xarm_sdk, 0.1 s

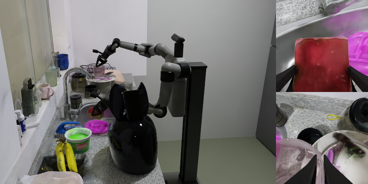R 598 -459 249, 64 14 -75, 18 -98 -3, 10. L 597 95 76, 66 -25 -71, -35 -94 0, 65. Base. Camera 483 1761 821, -10 -93 -34, -99 10 0
right.set_servo_cartesian([598.3, -459.2, 249.2, -177.6, -41.2, 8.8])
right.set_gripper_position(96)
left.set_servo_cartesian([597.1, 95.2, 76.2, -179.9, -44.5, -20.8])
left.set_gripper_position(618)
base.move(0.0, 0.0, 0.0)

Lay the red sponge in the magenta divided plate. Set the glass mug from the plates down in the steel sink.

right.set_servo_cartesian([598.3, -455.5, 247.8, -177.7, -41.0, 9.4])
right.set_gripper_position(0)
left.set_servo_cartesian([592.0, 73.5, 64.6, -180.3, -43.8, -23.0])
left.set_gripper_position(516)
